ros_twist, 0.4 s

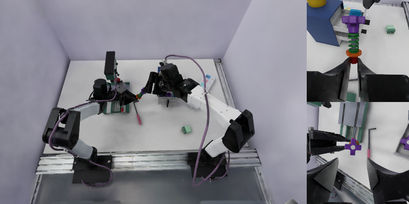R 302 -5 248, 55 58 -60, 20 -79 -58, 60. L 312 76 166, 17 -97 -14, -98 -18 0, 16. Camera -184 -2 954, 51 -2 -86, -3 -100 1

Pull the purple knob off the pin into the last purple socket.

right_twist: {linear: {x: 0.008, y: 0.009, z: -0.003}, angular: {x: -0.05, y: 0.11, z: -0.13}}
right_gripper: {position: 0.060}
left_twist: {linear: {x: 0.000, y: -0.002, z: 0.002}, angular: {x: -0.01, y: 0.00, z: -0.02}}
left_gripper: {position: 0.000}
